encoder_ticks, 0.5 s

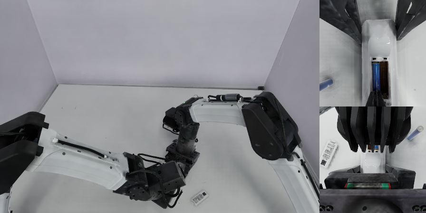R joints 44 135 103 -68 -25 73, 241 -65 15, -42 19 -89, 50 86 -5, 50. L joints -76 115 72 -24 -21 -40, 170 -14 34, 44 -26 -86, -53 -85 -2, 0. Camera -165 1 671, 76 0 -66, 1 -100 2
2552,3588,3224,1269,1765,2876,50,1186,3354,2868,1772,1804,1594,0

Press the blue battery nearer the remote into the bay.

2552,3588,3224,1269,1765,2876,40,1184,3340,2901,1719,1808,1585,0
